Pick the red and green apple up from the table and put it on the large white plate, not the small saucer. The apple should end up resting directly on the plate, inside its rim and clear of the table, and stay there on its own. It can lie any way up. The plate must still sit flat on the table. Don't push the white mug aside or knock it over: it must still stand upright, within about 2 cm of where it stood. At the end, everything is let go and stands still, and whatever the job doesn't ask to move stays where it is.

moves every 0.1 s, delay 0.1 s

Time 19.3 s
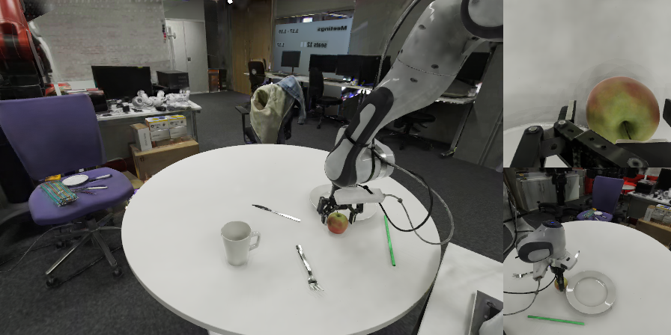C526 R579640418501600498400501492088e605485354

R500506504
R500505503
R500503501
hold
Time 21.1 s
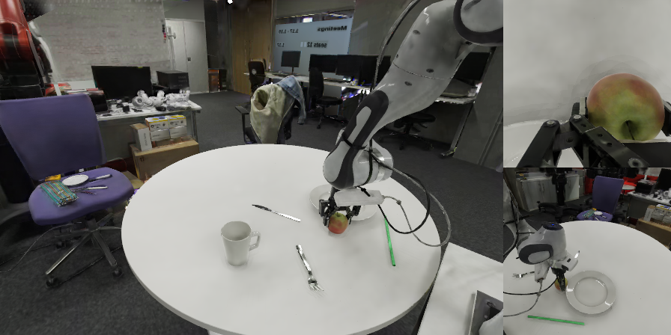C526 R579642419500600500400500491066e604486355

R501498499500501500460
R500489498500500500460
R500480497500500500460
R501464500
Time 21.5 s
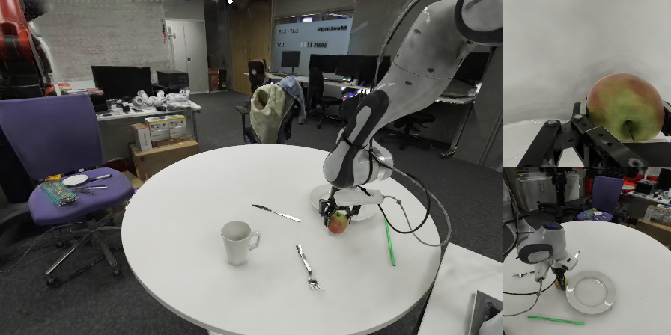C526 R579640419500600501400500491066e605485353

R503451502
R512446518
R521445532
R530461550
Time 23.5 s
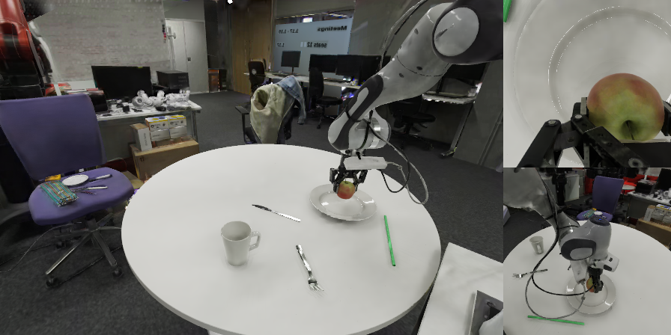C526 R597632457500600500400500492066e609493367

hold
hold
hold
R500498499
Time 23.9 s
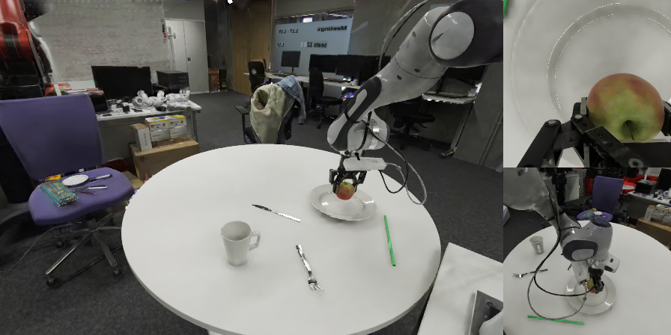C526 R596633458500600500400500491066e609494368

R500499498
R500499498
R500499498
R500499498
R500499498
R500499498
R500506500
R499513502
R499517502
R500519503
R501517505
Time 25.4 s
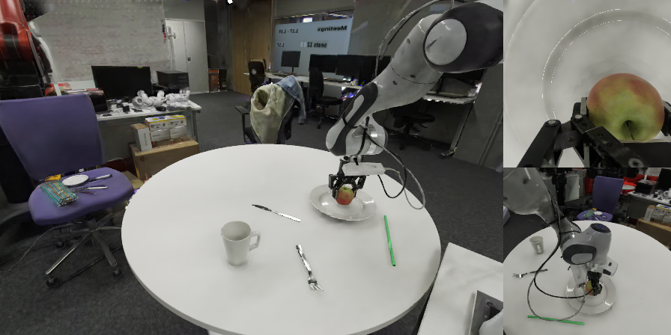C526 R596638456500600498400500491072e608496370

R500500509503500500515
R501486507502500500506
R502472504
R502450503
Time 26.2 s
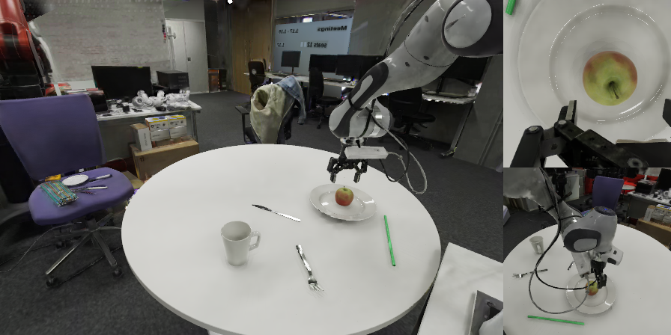C526 R595619459496600499401496490087e612488363

R506499493500501496500
R506504494500501496500
R506503496501502496500
R505502499501502497500
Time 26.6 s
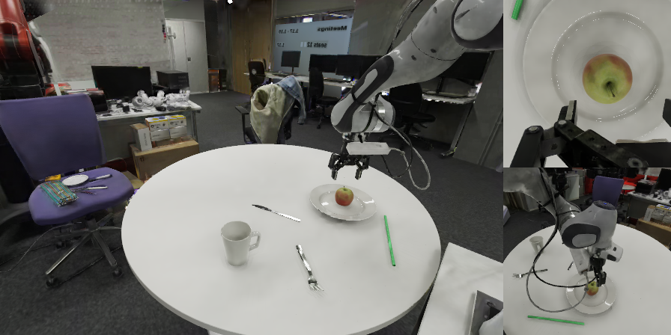C526 R596619457498600498401498490087e613487362

R503500501501501498500
R501499502
R500499503
R500499503
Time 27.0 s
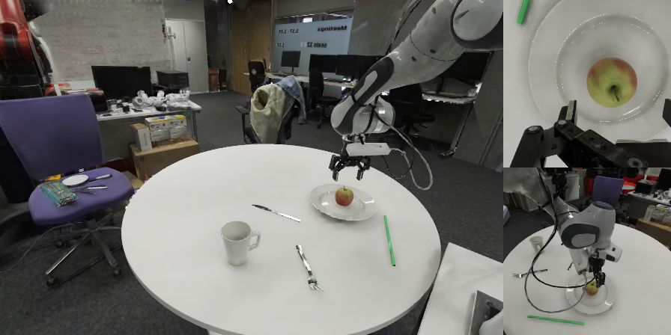C526 R596620457500600499400500491087e612487361

R500499502
hold
hold
hold
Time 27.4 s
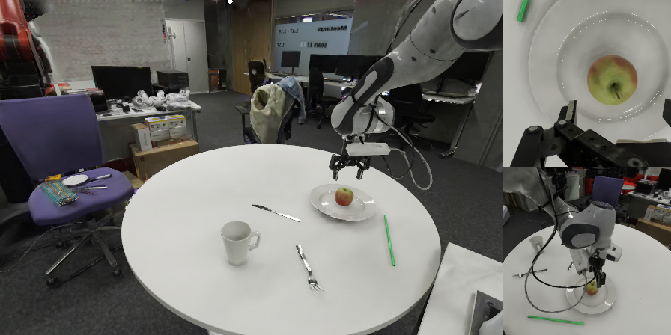C526 R596619457500600499400500491087e612487361

hold
hold
hold
hold
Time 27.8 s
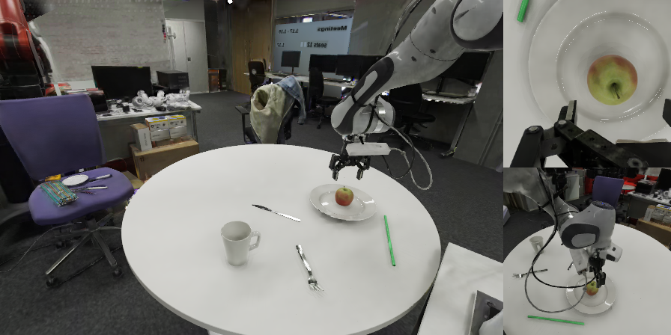C526 R596619457500600499400500491087e612487361

hold
hold
hold
hold
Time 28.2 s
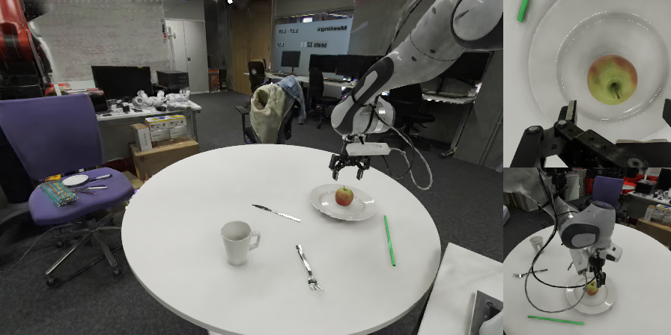C526 R596619457500600499400500491087e612487361

hold
hold
hold
hold
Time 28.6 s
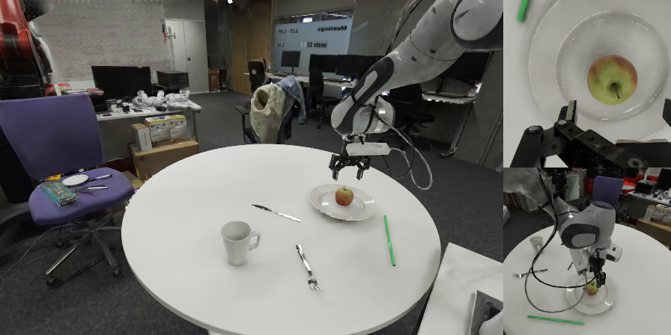C526 R596619457500600499400500491087e612487361

done
